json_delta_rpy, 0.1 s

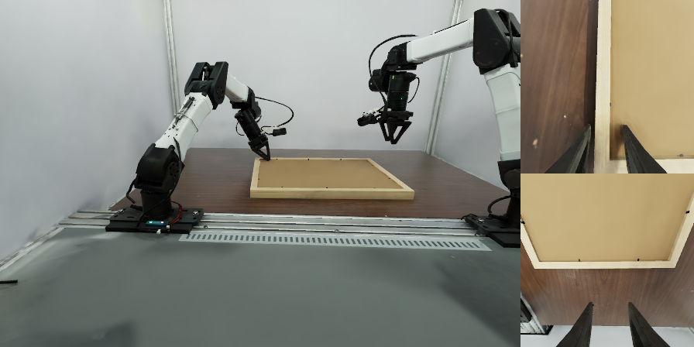R 337 -234 133, 0 0 -100, 100 4 0, 44. L 467 165 34, -2 -50 -86, -100 -4 5, 43. Camera -560 130 303, 95 6 -31, 6 -100 0

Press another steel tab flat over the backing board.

{"right": {"grip": 0.46}, "left": {"position": {"x": 2.5, "y": 0.3, "z": 0.1}, "rotation": {"roll": 0.0, "pitch": -0.6, "yaw": 0.0}, "grip": 0.08}}
